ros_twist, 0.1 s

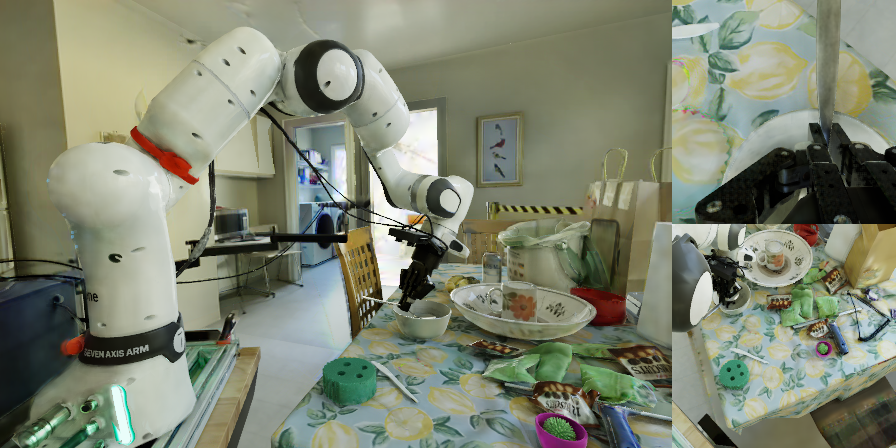R 481 310 78, -45 -5 -89, -22 98 5, 8. Camera 264 -482 355, 6 99 -8, 100 -7 -4

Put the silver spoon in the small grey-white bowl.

twist: {linear: {x: -0.003, y: 0.002, z: -0.025}, angular: {x: 0.00, y: 0.00, z: 0.00}}
gripper: {position: 0.000}
